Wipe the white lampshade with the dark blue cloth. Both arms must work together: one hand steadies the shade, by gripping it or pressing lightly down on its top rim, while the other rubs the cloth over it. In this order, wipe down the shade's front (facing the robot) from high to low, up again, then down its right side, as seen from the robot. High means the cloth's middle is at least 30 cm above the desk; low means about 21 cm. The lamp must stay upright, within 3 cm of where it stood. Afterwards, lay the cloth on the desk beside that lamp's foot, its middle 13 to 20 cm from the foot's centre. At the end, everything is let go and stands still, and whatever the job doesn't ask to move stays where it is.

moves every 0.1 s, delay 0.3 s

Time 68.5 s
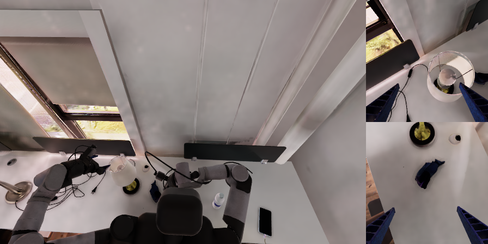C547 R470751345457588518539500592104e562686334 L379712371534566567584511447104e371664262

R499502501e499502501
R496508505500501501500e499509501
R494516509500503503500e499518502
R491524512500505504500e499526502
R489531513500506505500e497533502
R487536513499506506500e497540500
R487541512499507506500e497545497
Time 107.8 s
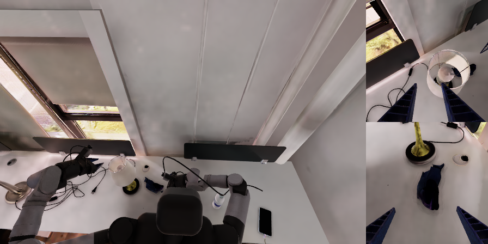C547 R460787362425564516525506597103e568711330 L377708368534567567584511447044e370668259

done
